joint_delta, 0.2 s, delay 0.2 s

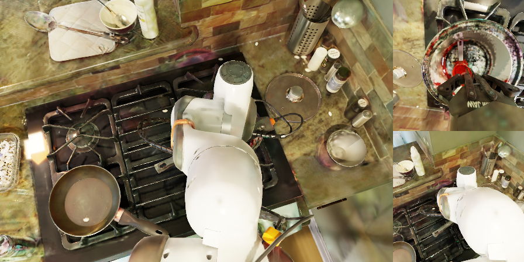R joints -13 6 -11 -132 0 138 -34, 475 -214 94, 1 -1 -100, -18 98 -1, 7. Camera 145 -30 1041, 35 -10 -93, -27 -96 0

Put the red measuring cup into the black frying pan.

R499504500505502498500493
